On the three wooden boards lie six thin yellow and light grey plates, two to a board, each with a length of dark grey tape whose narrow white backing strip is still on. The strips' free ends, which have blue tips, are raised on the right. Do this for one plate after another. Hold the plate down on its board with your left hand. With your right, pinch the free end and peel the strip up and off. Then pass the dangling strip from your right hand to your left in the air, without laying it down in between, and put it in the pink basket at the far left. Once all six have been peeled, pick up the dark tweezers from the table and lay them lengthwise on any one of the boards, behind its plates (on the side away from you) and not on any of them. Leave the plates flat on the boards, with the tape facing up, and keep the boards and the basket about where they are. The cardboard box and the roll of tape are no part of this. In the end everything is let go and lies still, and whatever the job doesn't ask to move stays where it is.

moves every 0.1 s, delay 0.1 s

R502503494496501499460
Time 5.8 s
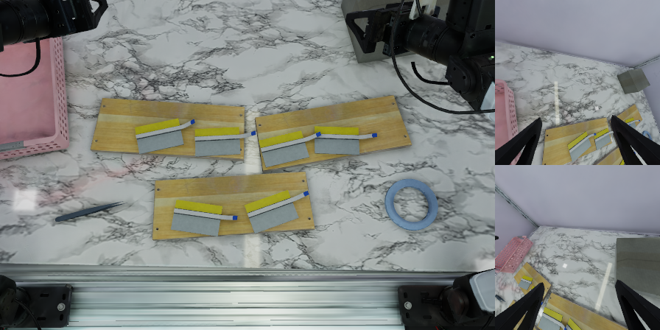C573 R555658367444547568583535543094 L436656367538566565590458490094

R503506489493501498460
R509515473482503496462
R514519460474505494486
R519523442465507492492
R522522432459508491500
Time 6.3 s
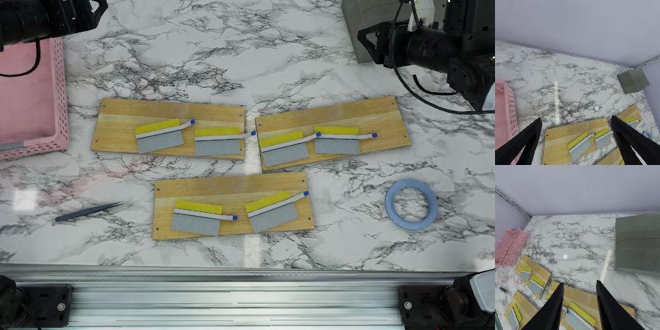C573 R557666359448562559585539534042 L436656367538566565590458490094

R524524429457509490500
R523528428456509490500
R520533438463507491500
R517534449470506493500
R511534468481504495500
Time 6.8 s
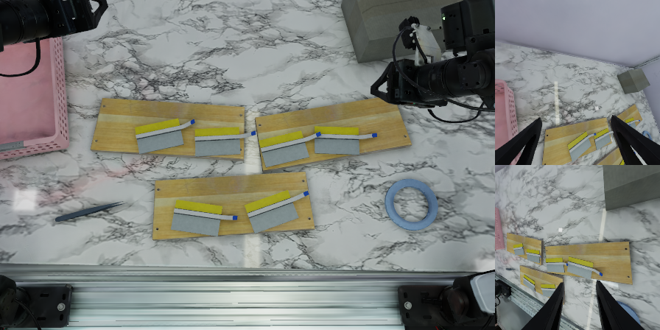C573 R564676338459587527591540508042 L436656367538566565590458490094

R507539479487503497500
R504537487492502498500
R502530496496501499500
R501517502
R500510505
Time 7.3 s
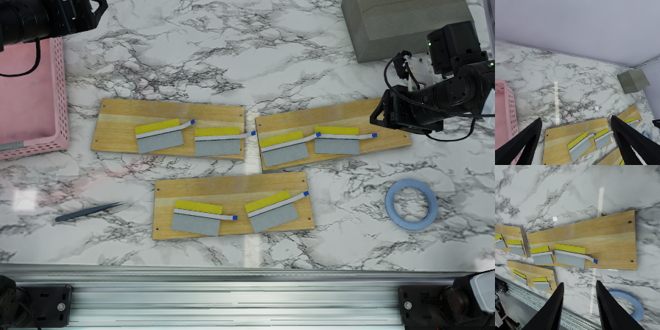C573 R566688330463592515593538501042 L436656367538566565590458490094

R500505503
R500504501
R500504500
R501504499
R501504499
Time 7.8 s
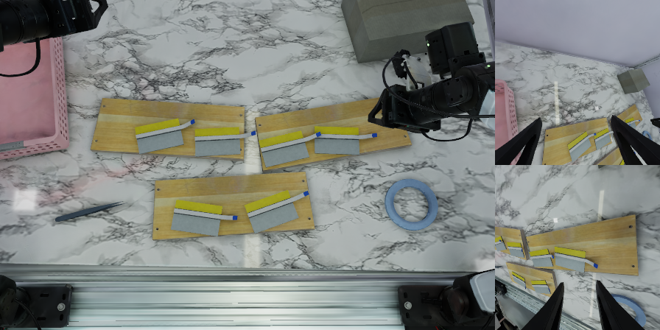C573 R565689331462591517592538501042 L436656367538566565590458490094

R501504499
R501503499
hold
hold
hold
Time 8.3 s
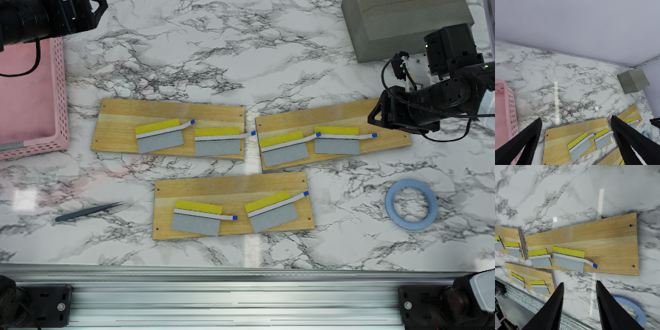C573 R566690331463591516593538501042 L436656367538566565590458490094

hold
R500503501 L507500498
R500507501499500499500 L514500495
R500512503498500499500 L533500488499501499460
R500516503 L550500482499502498460
R499512503498500499500 L566498476498502497460
R499506502 L574497474498501497460
R499500502 L577498475499500496460
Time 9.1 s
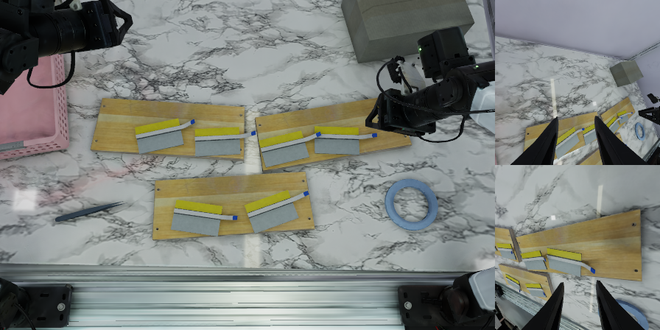C573 R566695331464592513593536500042 L454657359543568560589457485041

R499497503 L578499478499498496468
R499497503 L579504482500497496486
R499497503 L580505484501497495500
R499497503 L580513484502497494500
R499497503 L581518485502497493500
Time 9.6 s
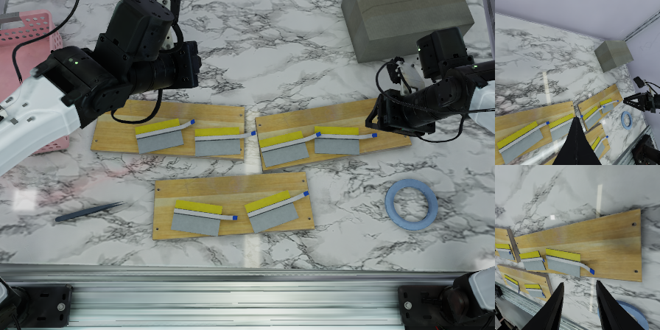C573 R566696331464593512593536499042 L487664345547571552588456481000

R499497503 L583521486502496492500
R500497503 L585521487503496492500
R500498502 L587519487503497491500
R500500502 L587519486503497491500
R499505501499499500500 L581519487503497491500
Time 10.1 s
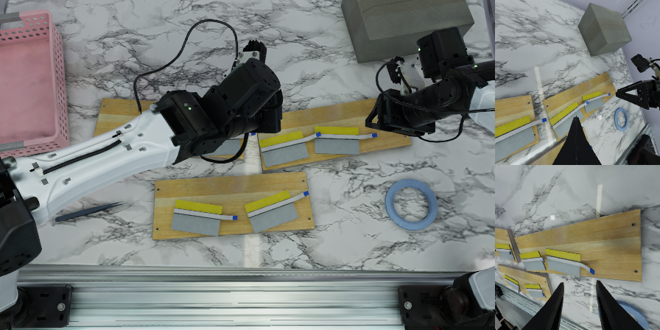C573 R566695331464593513593536499042 L520681333551572547586454479000

R500510499497499500500 L575521488502497491500
R500517497494499499500 L556523493502497492500
R501521495492500499500 L541523499502496493500
R500522494492500499500 L522521504502496495500
R501521494492500499500 L512516511503495494500
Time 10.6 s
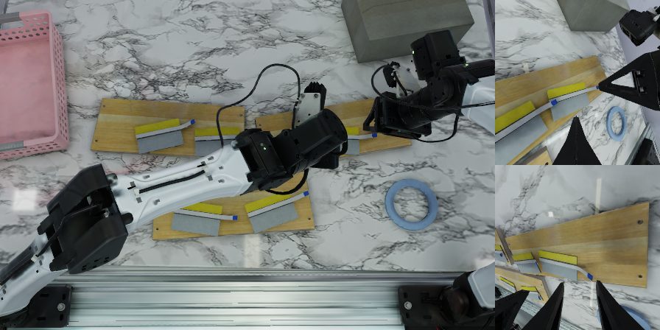C573 R566701331465594507594535497042 L544697323554571544584450477000

R500516495494499499500 L508506512504496494500
R500513496495499500500 L506501512505496494500
R499506497 L503501510504496496500
R500502498 L501504508503496498500
L500503507502497499500
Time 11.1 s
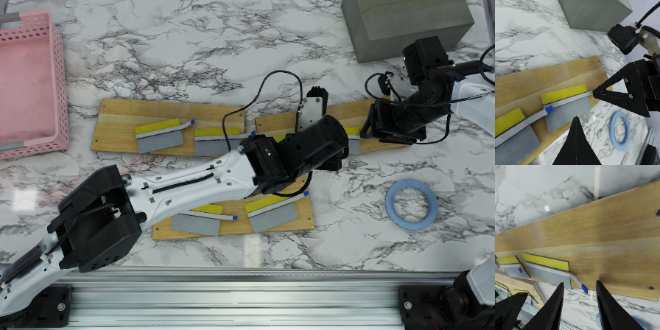C573 R566707329467594501594533495042 L546701325557568546582447477000

L500503507502497499500
L499503506502497499500
L499503506502497499500
L499503505
L499503504
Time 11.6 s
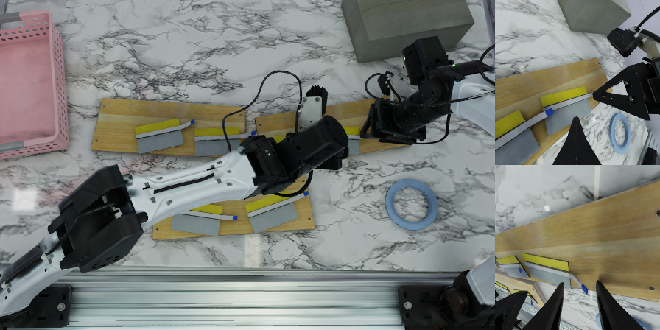C573 R566707329467594501594533495042 L547701326557567548582447478000

L499502503
L499501502
hold
hold
hold
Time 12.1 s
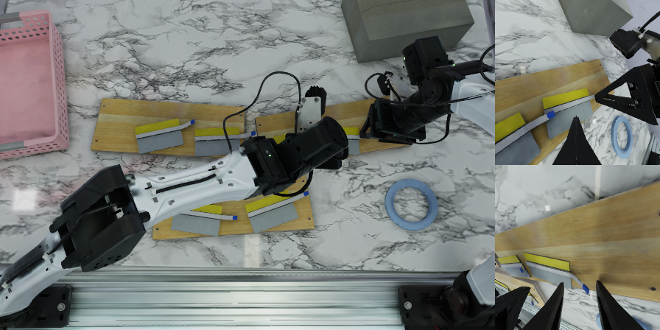C573 R566706329466594501594534495042 L547702326556567549582447478000

hold
L499502500
L499504500499500501500
L498512500499500502500
L498517499498500503500
L497523499498500504500
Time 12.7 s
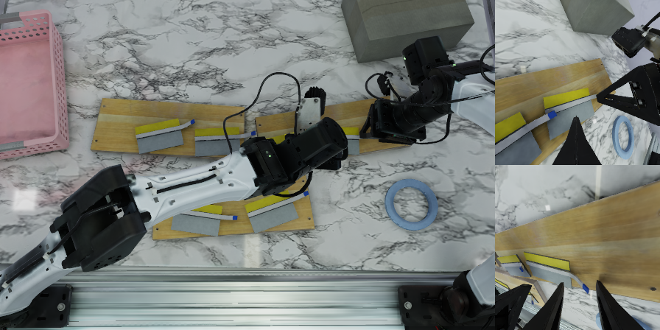C573 R566706329466594500594534496042 L546703326555567549582447479000

L496526499497500504500
L497520499498500503500
L498513499
R500500500500500499460 L498511499
R500500501500500499460 L497511499498501503500
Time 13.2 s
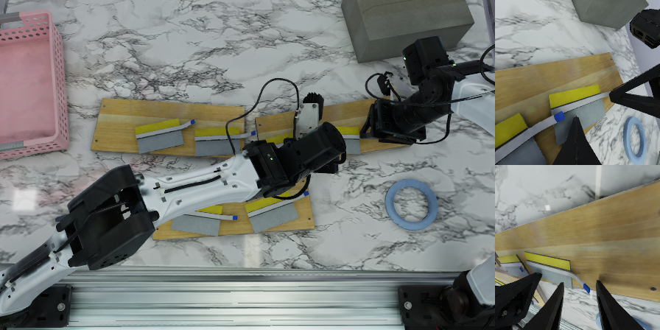C573 R566706329466594500594534496034 L546709326554569549584449480000

R500500501500500499475 L497511499498501503500
L496511498498501503500
L496511498498500503500
L496511498498500503500
L496511498498500503500
L496510498498500503500
R495498500500501500500 L496510499498501503500
R490495501501502501500 L496510498498501503500
R484489501501505503500 L497506499
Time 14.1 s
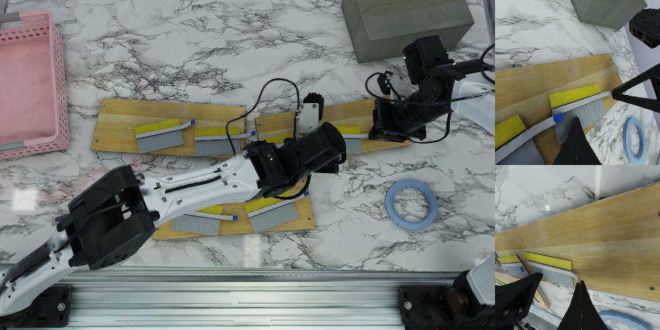C573 R566706329466594500594534495001 L546709326554569549583449479000

R479483501501507506500 L498501499499500502500
R476475501502509509500 L498501499
R473469501503510512500 L498501499
R472464501504511515500 L498501498
R476463502504512515500 L498501499
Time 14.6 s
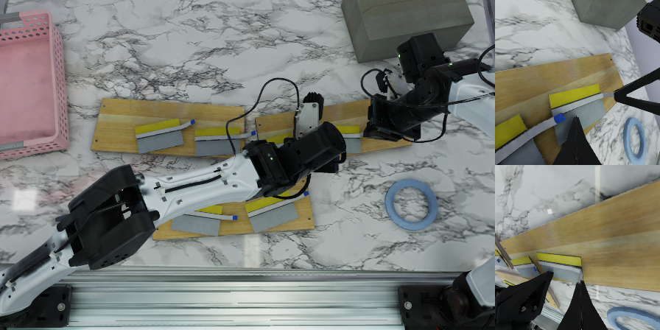C573 R562702330464593503592536488001 L546709326554569549584449480000

R478463501504513515500 L498501499
R478465500504513515500 L499501498
R479467499503512514500
R480468498503511513500
R485467498502509511500
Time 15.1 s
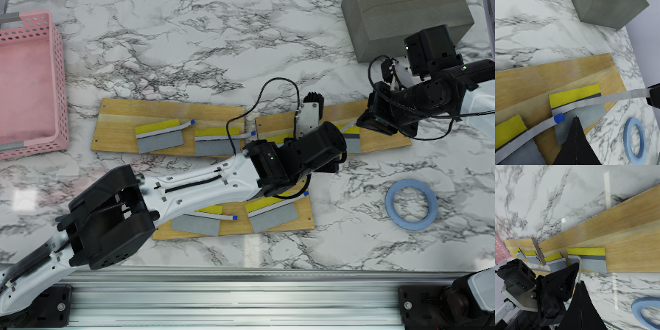C573 R556691331453588513584548477001 L546709326554569548584449480000

R489465498502507509500
R497460498502504507500 L500495499500501499500
R502454498501502506500 L500490500
R505453498501501505500 L501476500501500496500
R507456495501501505500 L503461501503500494500
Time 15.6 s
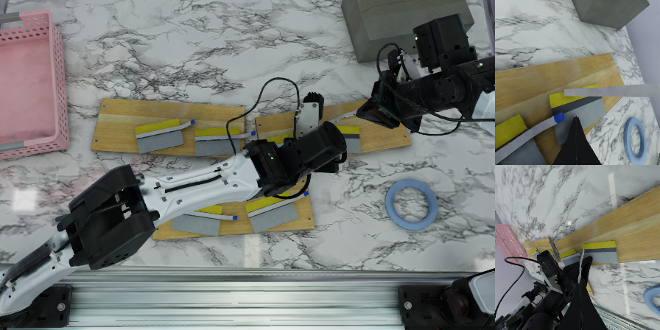C573 R554680331449584517580554473001 L546709326553569548584449480000

R507467493500500504500 L503447500504501491500
R505476491499499503500 L503433500505501489500
R491482492499499503500 L489425495509502489500
R478485492498500504500 L478417492514504489500
R454486492496503505500 L456410488523508490500
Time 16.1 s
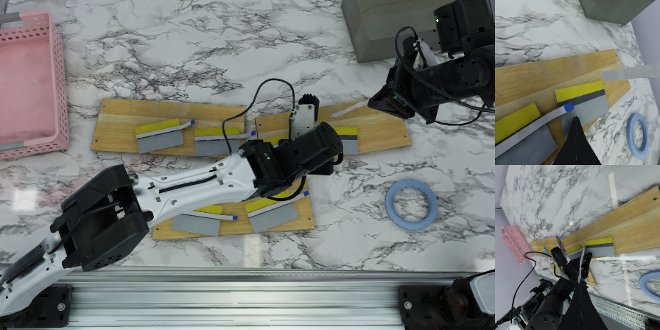C573 R556671331449584517579554470001 L540709324550573546586454480000

R434486492494506505500 L445402489531511489500
R418487493492509505500 L437402497539514489540
R412490497491512505500 L437404506544516489540
R411490500490515505500 L439410514547517490540
R411489502490517505500 L438417516548517492511
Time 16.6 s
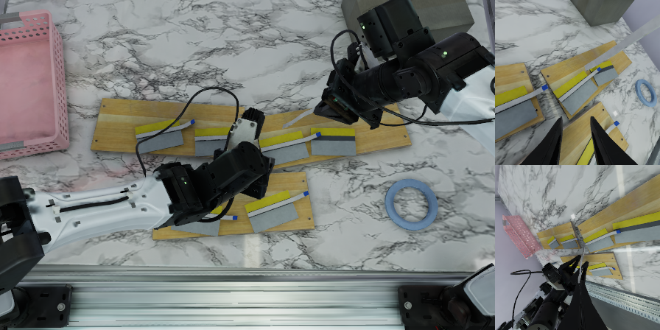C573 R529667326446584510577553465001 L509697315552568552585468458041

R414488502490517505500 L441421514548517494507
R418488500491516505500 L445422512547518494500
R437491499491514504500 L460425509542517492500
R453494498492513503500 L473430507537515491500
R477497499494510501500 L493438504529512490500
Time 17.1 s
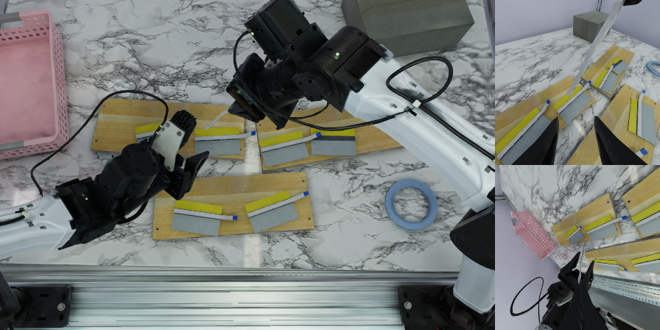C573 R495664324443582508569553452001 L480688318557551564577494436049

R490498500496508500500 L504446502523509490500
R498498501497506500500 L509452502518507489500
R499497501499504500500 L508455502515505488500
R499498502 L507456502513503488500
R499499502 L506457503513502488500
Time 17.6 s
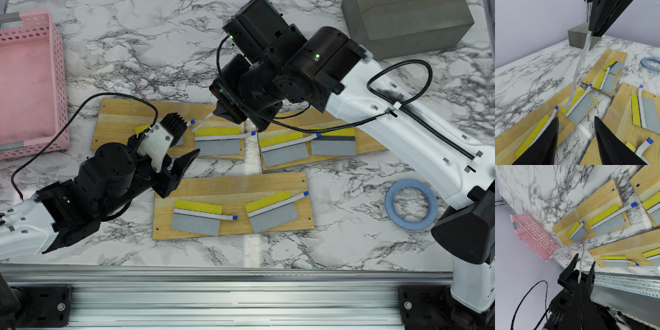C573 R491663324443582508566551445001 L478684318563545564570503429049

R499499502 L506459503512501488500
R498499501 L506466503510501489500
R498499501 L505477503507501492500
R498499501 L504486503504500494500
R499499502 L503491502502500496500
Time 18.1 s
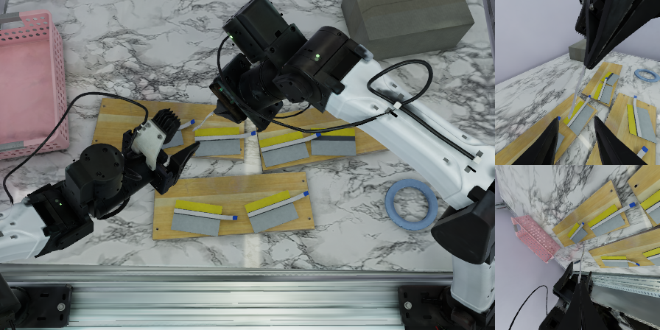C573 R491663324444582508565550443001 L479675319567534567570504428049

R499499501 L501495502
R499499501
R498499501
hold
L500502500
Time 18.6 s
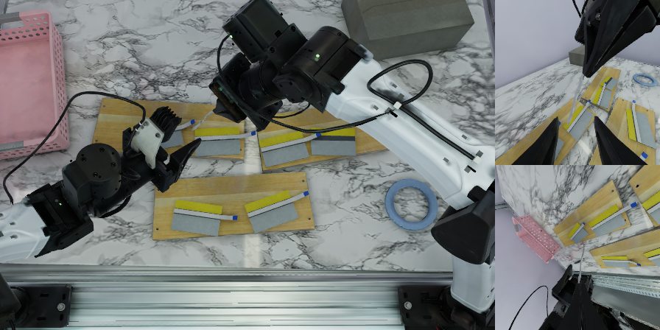C573 R491663324443582509565551443001 L479673319568530567570503428049

L500502500
L500502500
L500502500
hold
hold
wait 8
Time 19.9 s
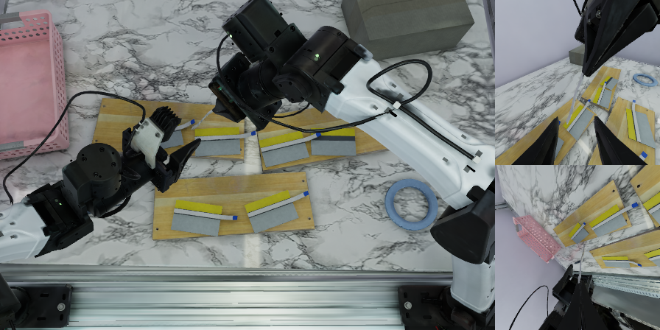C573 R491663325443582509565551444001 L479674319568531567570503428049

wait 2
L502500502
L505501504
L511504511
L517504517
L522499522502500498500
L523492523504500496500
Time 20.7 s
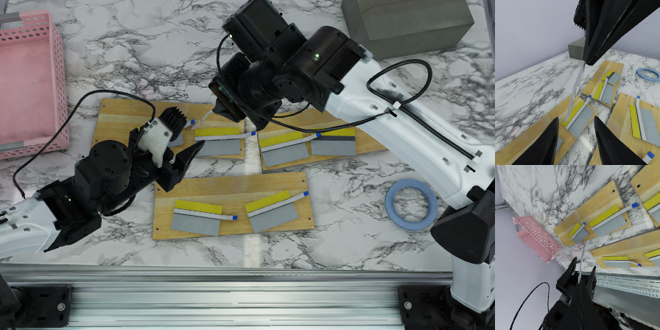C573 R491663325443582509565551444001 L481680321566536566570503428049

L519486519505500495460
L515484514505500495460
L510483509505500495465
L508483507505500495491
L506484506505500496500
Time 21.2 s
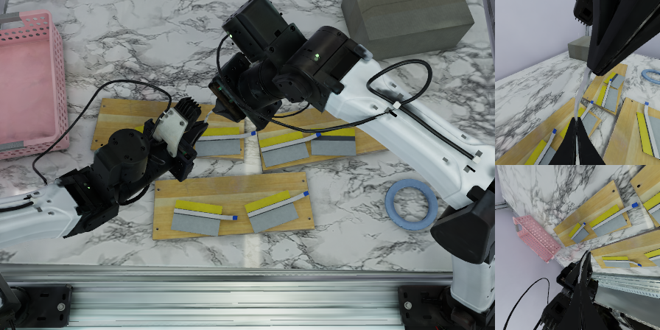C573 R491663325443582509565551444001 L485681325566536566570503429004

L506484506505500496500
L506484505504501496500
L506484505504501496497
R503498500500500500518 L506485505504501496496
R505496500500500500518 L505487504504500496497
